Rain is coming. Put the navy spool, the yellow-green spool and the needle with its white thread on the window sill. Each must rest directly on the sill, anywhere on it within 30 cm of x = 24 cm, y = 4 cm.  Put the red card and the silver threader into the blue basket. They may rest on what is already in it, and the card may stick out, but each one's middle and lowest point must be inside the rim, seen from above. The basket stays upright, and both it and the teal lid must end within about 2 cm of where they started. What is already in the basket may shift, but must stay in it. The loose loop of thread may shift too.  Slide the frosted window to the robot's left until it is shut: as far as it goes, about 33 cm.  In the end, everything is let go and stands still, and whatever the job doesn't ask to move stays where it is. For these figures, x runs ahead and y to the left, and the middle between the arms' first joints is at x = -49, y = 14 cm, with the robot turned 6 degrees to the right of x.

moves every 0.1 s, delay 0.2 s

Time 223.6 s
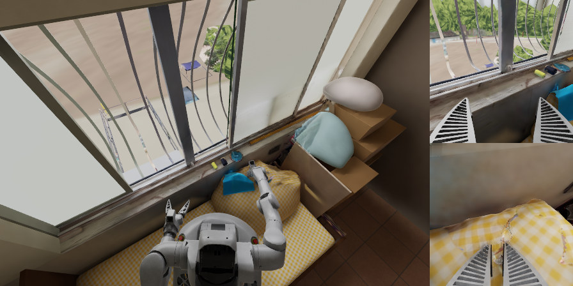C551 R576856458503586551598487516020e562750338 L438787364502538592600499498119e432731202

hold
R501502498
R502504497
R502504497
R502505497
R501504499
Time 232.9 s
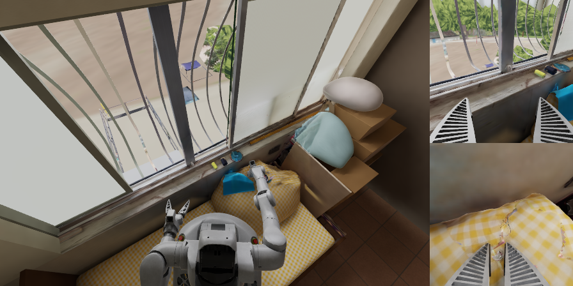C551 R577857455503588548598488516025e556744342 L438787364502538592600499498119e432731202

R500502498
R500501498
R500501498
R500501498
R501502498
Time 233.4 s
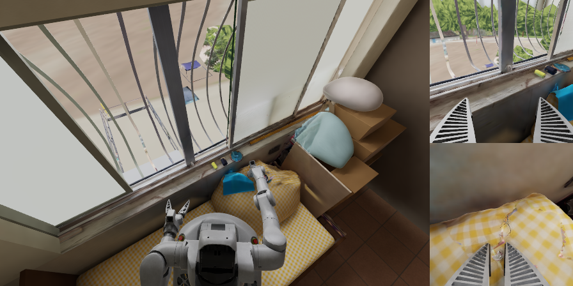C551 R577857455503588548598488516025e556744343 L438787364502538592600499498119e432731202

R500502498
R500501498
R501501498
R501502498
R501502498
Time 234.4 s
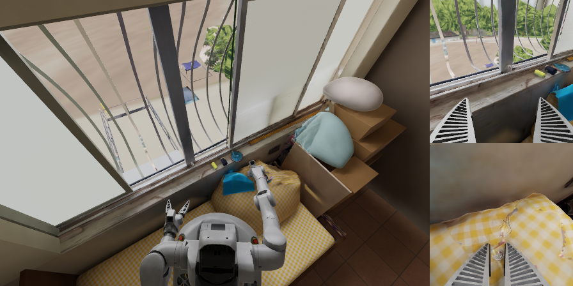C551 R577857455503588548598488516025e557745342 L438787364502538592600499498119e432731202

R501501498
R501501498
R501502499e501497502
R501502498e501496502
R501501499
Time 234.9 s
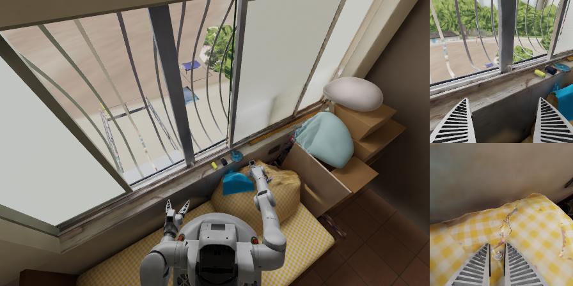C551 R577857455503588548598488516025e557745342 L438787364502538592600499498119e432731202

R501501499
R501501498
R501501498
R501501498
R501501498
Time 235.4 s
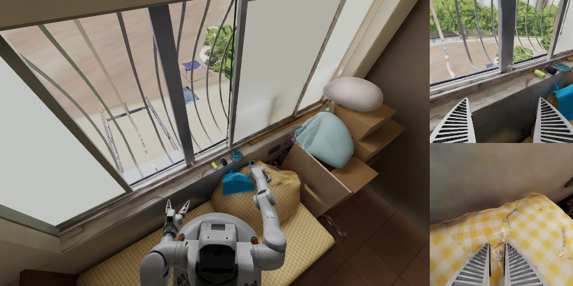C551 R577857455503588547598488516025e556744343 L438787364502538592600499498119e432731202

R501502498e500497502
R501502498e499496503
R500502498
R501501499
hold
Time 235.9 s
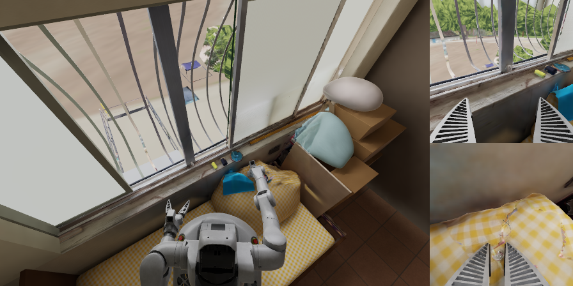C551 R577857455503588548598488516025e556745342 L438787364502538592600499498119e432731202

hold
hold
Re505502499
Re505502499
hold
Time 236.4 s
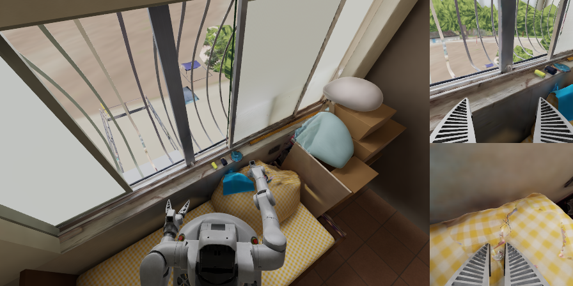C551 R577857455503588547598488516025e556744343 L438787364502538592600499498119e432731202

hold
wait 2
R501501498
R501501497
R501501497e498497502
R501501497e497495503
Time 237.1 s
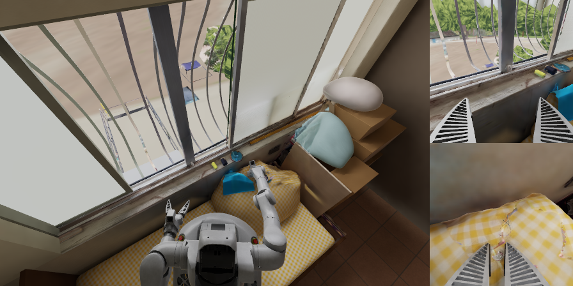C551 R577857455503588547598488516025e557744342 L438787364502538592600499498119e432731202

R497504496e499497502
R494504497e505500500
R496503497e507499501
R497501497e505496503
R497502497e504496503
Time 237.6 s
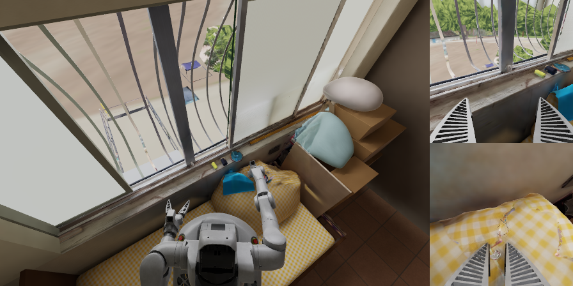C551 R579857455505588548598486516027e556746341 L438787364502538592600499498119e432731202

R497503497e504495504
R498502498e505494504
R498502498e504494504
R498501498e504495504
R498501498e504496503
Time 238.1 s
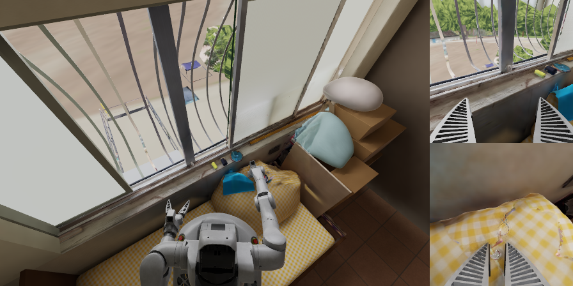C551 R578857455504588548598487516026e557746341 L438787364502538592600499498119e432731202

R498502498e503496503
R498502498e503496503
R498501498e503496503
R498501498e503496503
R497502497e503496503
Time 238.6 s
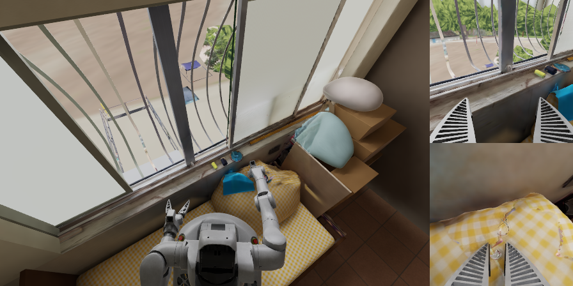C551 R578857455504588548598487516026e557746341 L438787364502538592600499498119e432731202

R498502497e504496503
R497502497e504495503
R498502498e505494504
R498502498e505494504
R499501498e505494504
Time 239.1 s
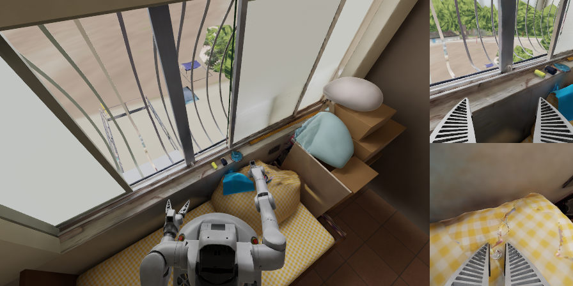C551 R578857455504588548598487516026e556746341 L438787364502538592600499498119e432731202

R498501498e504495503
R498502498e504496503
R498502498e504495503
R498501498e503495503
R498501498e503496503
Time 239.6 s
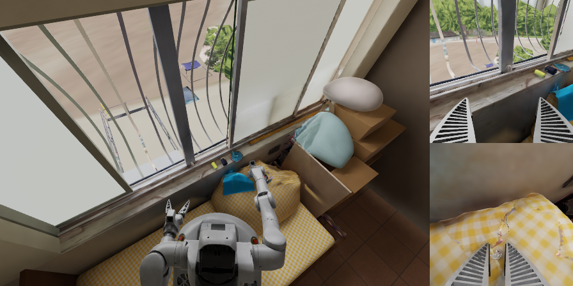C551 R578857455504588548598487516026e557746341 L438787364502538592600499498119e432731202

R498502497e503496503
R498502498e504496503
R498502497e504495503
R499501498e504495504
R498502497e504495503
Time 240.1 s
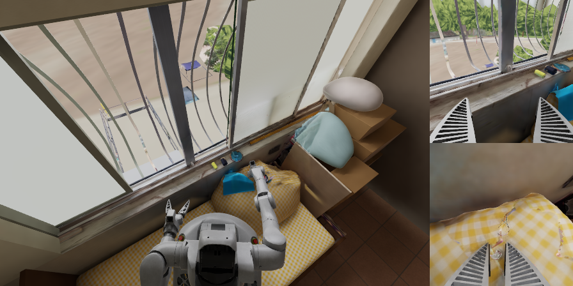C551 R578857455504588548598487516026e556746341 L438787364502538592600499498119e432731202

R499502498e504495504
R498502498e504495504
R499501498e504495504
R498501498e504495503
R498502498e504495503
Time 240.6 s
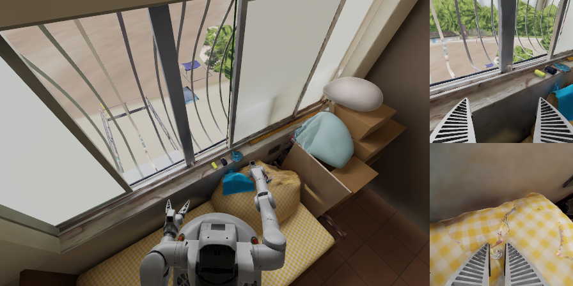C551 R578857455504588548598487516026e557746341 L438787364502538592600499498119e432731202

R499502498e504495504
R499501498e504495504
R498501498e504495503
R498502498e504495503
R499502498e504495503
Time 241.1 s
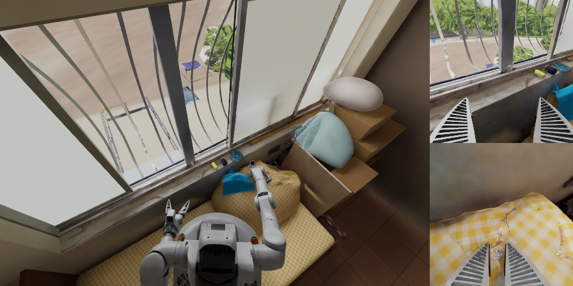C551 R578857455504588548598487516026e556746341 L438787364502538592600499498119e432731202

R499501498e504495504
R499501498e504495503
R498502498e504495503
R499502498e504495503
R499501498e504495503
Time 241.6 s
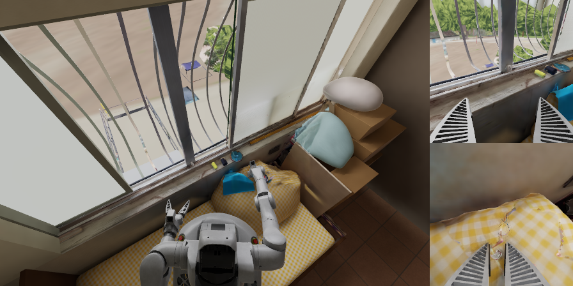C551 R578857455504588548598487516026e556746341 L438787364502538592600499498119e432731202

R499501498e504495503
R498502498e504496503
R499502498e504495503
R499501498e504495504
R499501498e503495503
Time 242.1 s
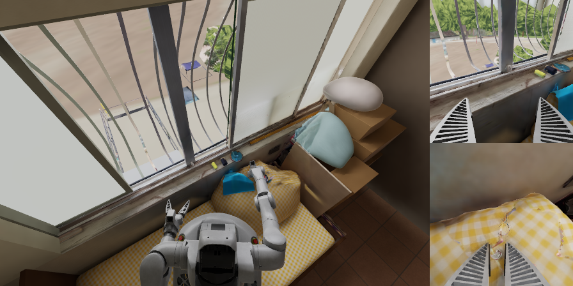C551 R578857455504588548598487516026e557746341 L438787364502538592600499498119e432731202

R498502498e504496503
R499502498e504495503
R499501498e504495503
R499501498e503495503
R499502498e503496503
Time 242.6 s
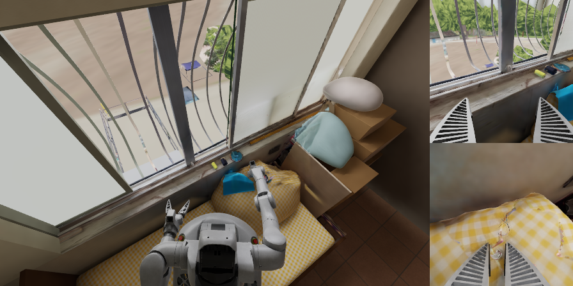C551 R578857455504588548598487516026e557746341 L438787364502538592600499498119e432731202

R499502498e504496503
R499501498e504496503
R499501498e503496503
R499502498e503496503
R499502498e504495503
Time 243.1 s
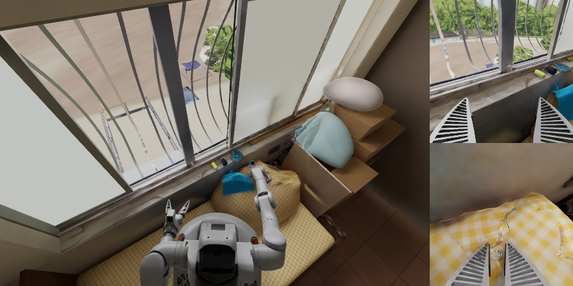C551 R578857455504588548598487516026e557746341 L438787364502538592600499498119e432731202

R499501498e504496503
R499501498e503496503
R499502498e503496503
R499502498e504496503
R499501498e504496503
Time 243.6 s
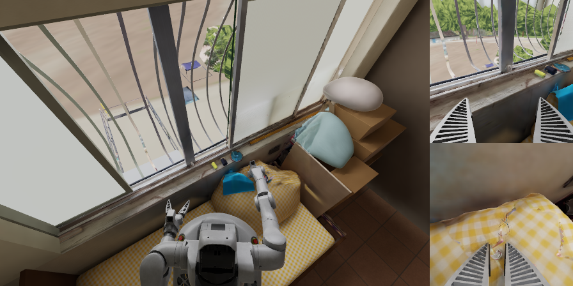C551 R578857455504588548598487516026e557746341 L438787364502538592600499498119e432731202

R499501498e503496503
R499502498e503496503
R499502498e504495503
R499501498e504496503
R499501498e503496503
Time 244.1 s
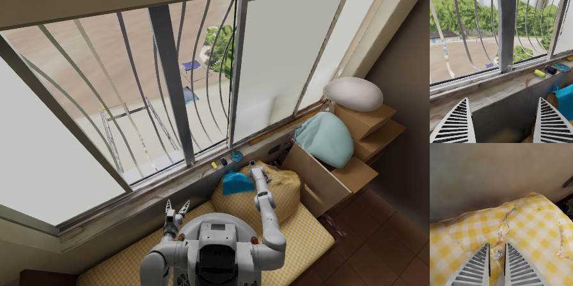C551 R578857455504588548598487516026e557746341 L438787364502538592600499498119e432731202

R499502498e503496503
R499502498e504495503
R499501498e504496503
R499501498e503496503
R499502498e503496503
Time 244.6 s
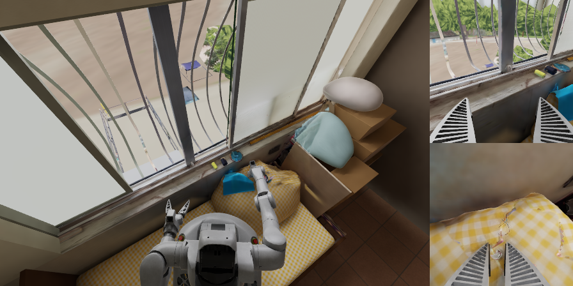C551 R578857455504588548598487516026e557746341 L438787364502538592600499498119e432731202

R499502498e504496503
R499501498e504496503
R499501498e503496503
R499502498e503496503
R499502498e503495503
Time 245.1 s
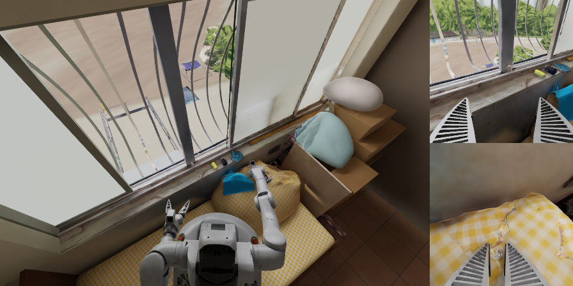C551 R578857455504588548598487516026e557746341 L438787364502538592600499498119e432731202

R499501498e503496503
R499501498e503496503
R499502498e504496503
R499502498e504496503
R499501498e504496503
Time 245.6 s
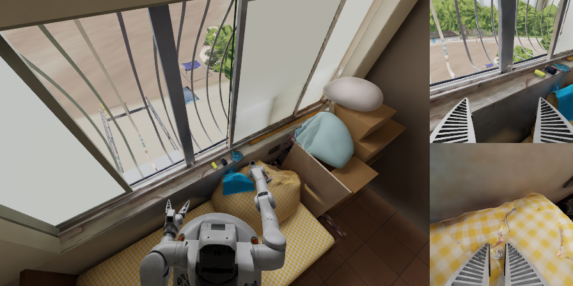C551 R578857455504588548598487516026e557746341 L438787364502538592600499498119e432731202

R499501498e503496503
R499502498e503496503
R499502498e503496503
R499501498e503496503
R499501498e498495503
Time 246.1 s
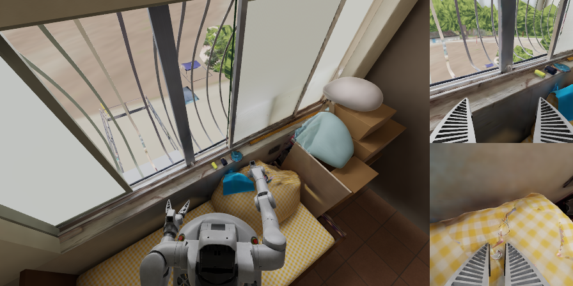C551 R578857455504588548598487516026e557746341 L438787364502538592600499498119e432731202

R499499498e500499501
R498498497
R500499497499501501500
R501500498e502499501
hold
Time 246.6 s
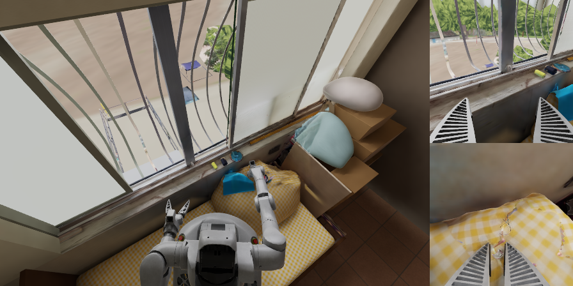C551 R577857455503588547598488516024e556747341 L438787364502538592600499498119e432731202

R502500499
hold
hold
hold
hold
